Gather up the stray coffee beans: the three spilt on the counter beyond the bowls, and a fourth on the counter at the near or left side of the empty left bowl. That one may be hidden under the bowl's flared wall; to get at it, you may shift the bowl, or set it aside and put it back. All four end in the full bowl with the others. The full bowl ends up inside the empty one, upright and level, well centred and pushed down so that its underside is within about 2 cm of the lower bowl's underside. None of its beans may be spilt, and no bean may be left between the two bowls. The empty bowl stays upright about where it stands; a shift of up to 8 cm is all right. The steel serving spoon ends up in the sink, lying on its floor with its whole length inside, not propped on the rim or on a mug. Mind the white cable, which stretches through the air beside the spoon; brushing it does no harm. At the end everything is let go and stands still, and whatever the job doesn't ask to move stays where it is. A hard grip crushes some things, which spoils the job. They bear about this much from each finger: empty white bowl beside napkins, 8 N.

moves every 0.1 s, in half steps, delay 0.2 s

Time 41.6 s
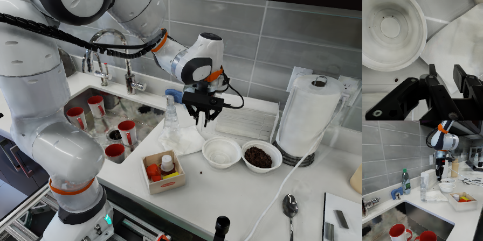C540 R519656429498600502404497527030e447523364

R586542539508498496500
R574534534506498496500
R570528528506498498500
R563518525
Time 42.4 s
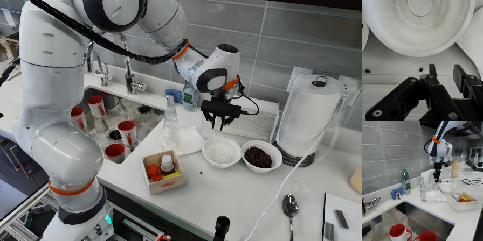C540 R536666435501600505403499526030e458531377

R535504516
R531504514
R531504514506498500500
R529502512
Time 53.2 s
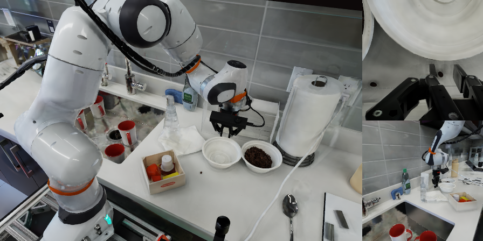C540 R545683438500600500405500532029e469544388

R513514511
R513516511
R513512511
R513510511
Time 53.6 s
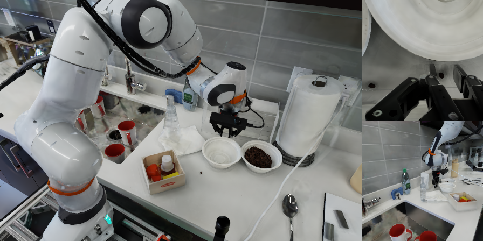C540 R546685438500600500405500532029e469545389

R513504509
R513502509
R513500509
R513500509
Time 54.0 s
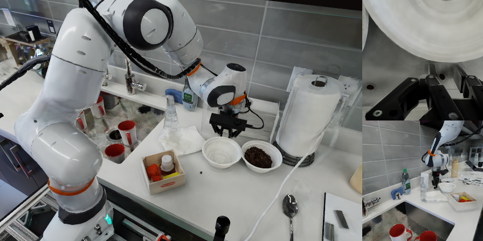C540 R546686438500600500405500532029e470546390

R510502507
R506502506
hold
hold
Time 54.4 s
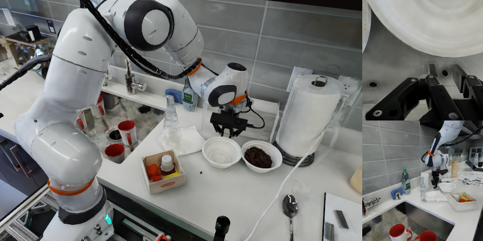C540 R547686439501600500406501533029e470546390

hold
R496498496
R496498496
R496498496
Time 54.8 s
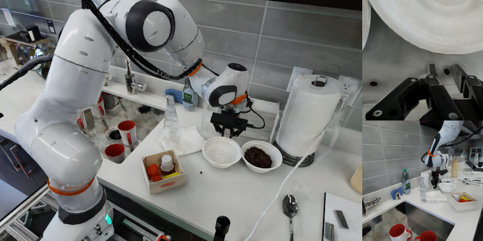C540 R548686440501600500406501534029e471547390

R498498496
R498496498
hold
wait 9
R500504498
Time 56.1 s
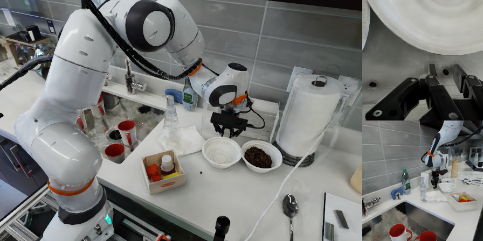C540 R547686440501600500406501534029e470547390

R500508498
R500508498
R500508498
R500508498
R500508498
R500508498
R500508498
R500508498
R500506500
R500504500
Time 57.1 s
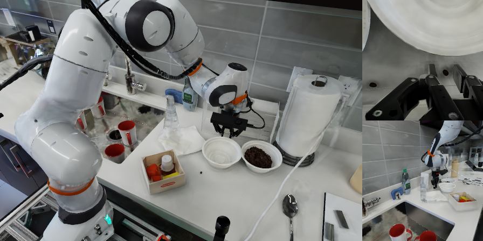C540 R547686440500600500406500534029e470547390

hold
hold
hold
hold
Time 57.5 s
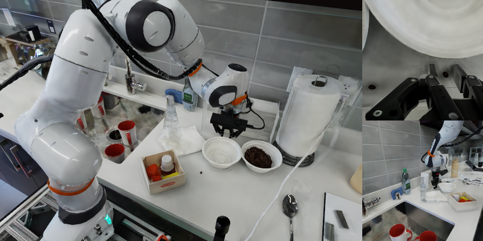C540 R547687439500600499406500534029e471547390

hold
hold
hold
R502500500500500500470
R502500500500500500470
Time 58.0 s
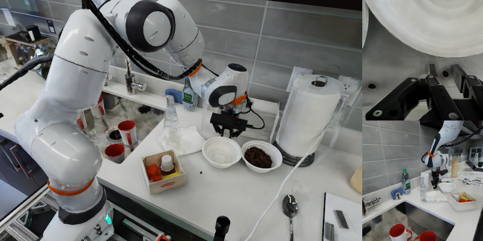C540 R547687440500600500406501534029e471547390

R502500500500500500473
R500496498500500500483
R500496498500500500492
R498496500500500500493
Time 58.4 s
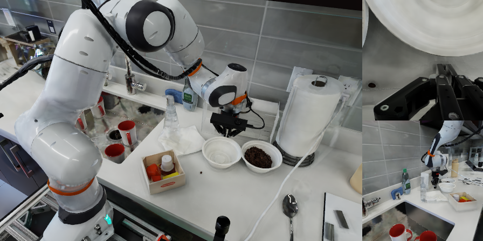C540 R547687440501600500406501534007e471547390

R498496500500500500493
R498496500
R498496500
R498496500
R498496500
R498496500
R498496500
R498496500
R498496500
R498496500
R498496500
R498496498
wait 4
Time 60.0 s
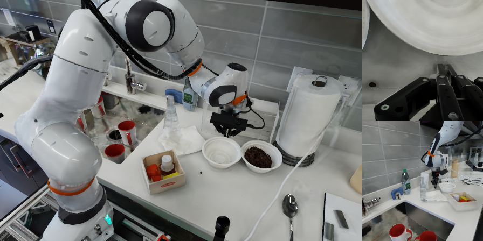C540 R547686440501600500406501534007e470547390

hold
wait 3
R498452494
R493404488500504500493
R501372478500508500493
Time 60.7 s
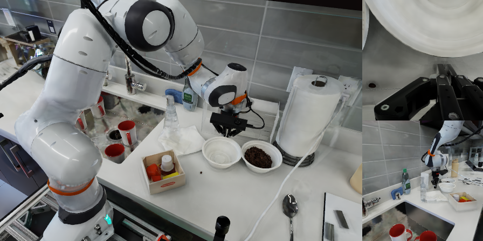C540 R547686440501600500406501533007e469545389

R508356468500512500493
R534390460500512500493
R556432457500512502493
R574470456498510502493
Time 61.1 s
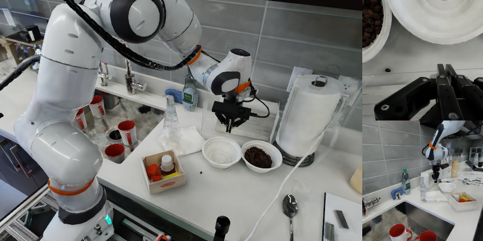C540 R549670438502600501407502536007e466539384

R566496468498508502493
R564504459498506500493
R561508447498504498493
R561508433498504496493
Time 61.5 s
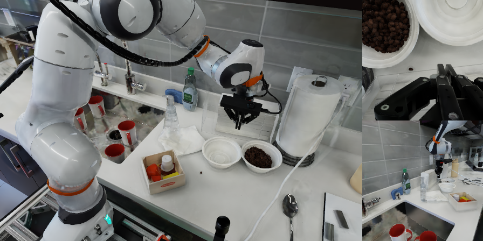C540 R557661431503600502409502542007e465536379

R558514421500504498493
R549520413500504498493
R540524416502504500493
R530524432
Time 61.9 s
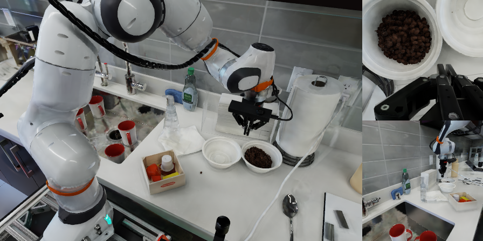C540 R564662419504600500411503546007e468536377

R523530451502502500493
R518534467504502500493
R517538477
R517538483504502500493
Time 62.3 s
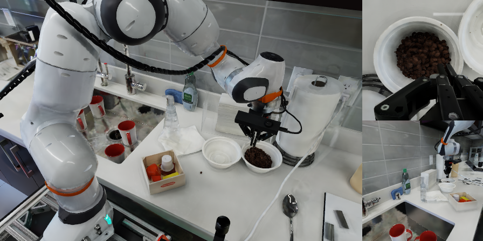C540 R567664410504600500412504547007e470536375

R519536485
R519534487
R519530489
R518528491504502500493
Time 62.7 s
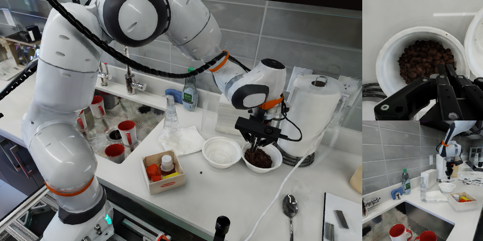C540 R567668406503600500413503549007e471537375

R518528491
R518526493
R518522497
R516518499
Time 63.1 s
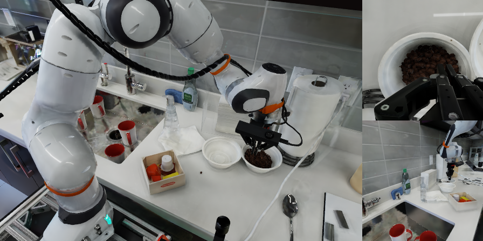C540 R567670404503600500413503550007e472538375

R514516503
R514514503
R514514505
R514514505
R514512503
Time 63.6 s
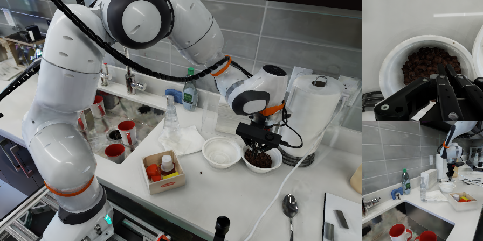C540 R568671403503600500413503550007e473539375

R512510503
R510504505
R508500506
R504498506
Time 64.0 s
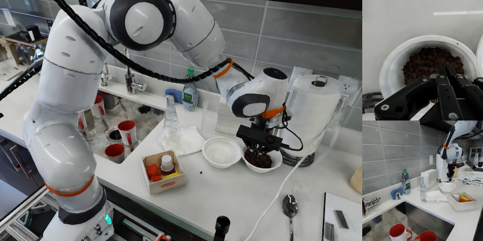C540 R568672403504600501413502550007e474539375

hold
hold
hold
hold
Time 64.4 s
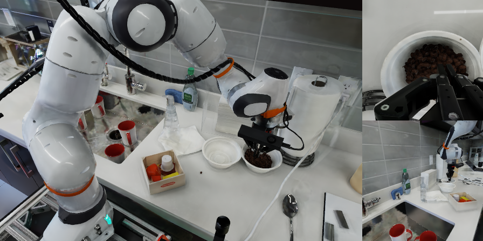C540 R570672404504600502413503549007e474540376

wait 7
R498498498498500500526
R498498498500500500526
R500498498500500500525
R500498498500500500516
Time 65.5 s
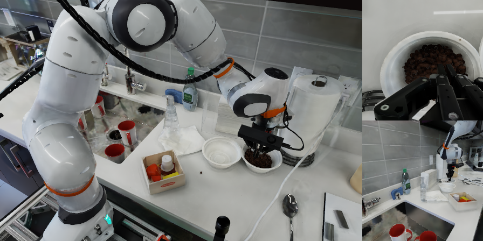C540 R569673404504600502413502549016e474540376

R500498498500500500508
hold
hold
hold
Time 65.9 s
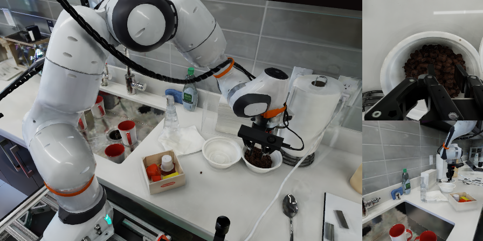C540 R569673404504600502413502549032e474540375

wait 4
R470468496498504502500
R441436489498508502500
R413438485498510502500
R393448480498512500500
R381468476498512500500
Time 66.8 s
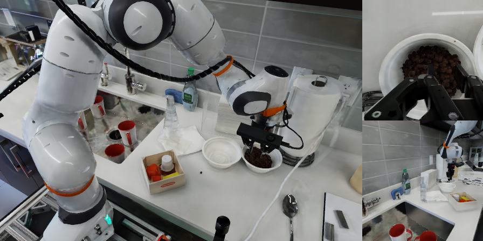C540 R567669404502600501414501551033e472538374

R378486474498512500500
R384494474498512498500
R388498474500510496500
R419496480500508496500
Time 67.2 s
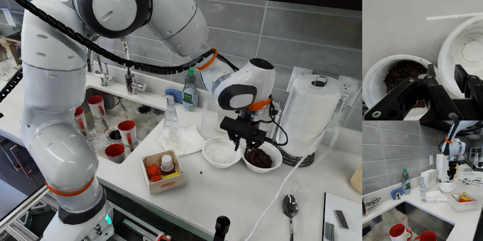C540 R552665401500600500416500555033e462530369

R419496480500508496500
R417494480500510496500
R409496479500510494500
R427494484502508494500
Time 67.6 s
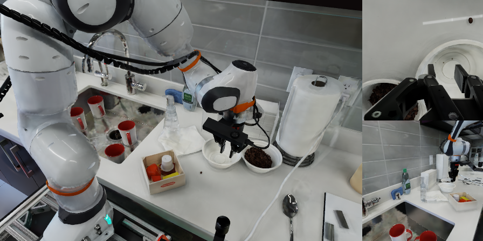C540 R539665399498600500418499558033e456526363

R423496484502508494500
R419496482504510496500
R411500483502512496500
R429528488504510496500
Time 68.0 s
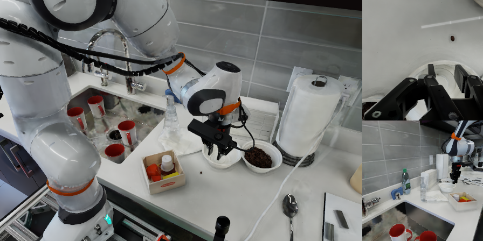C540 R528665396498600499420499560033e450523358

R450554495504506494500
R472554499502504494500
R490564503502504496500
R502566506
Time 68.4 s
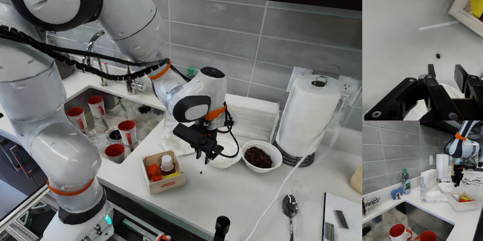C540 R518669394498600499422499563033e447521355

R510566507
R512562507
R512552507
R516544507
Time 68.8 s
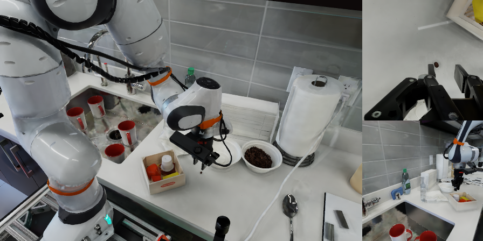C540 R516677393498600500423498564033e451523361

R518536507
R520532505
R520528503
R518526503
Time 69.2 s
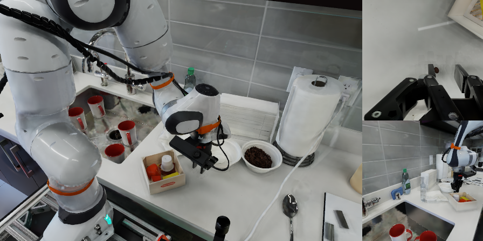C540 R515682394498600500423499564033e454525365

R518526503
R518526503
R516522501
R516518501
